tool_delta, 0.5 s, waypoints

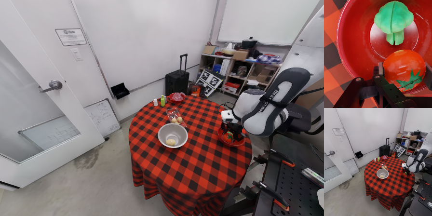R 398 586 396, 1 100 0, 49 0 -87, 56. Camera 643, -3 63 78, 100 5 0

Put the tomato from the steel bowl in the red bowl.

R498496514501499496460
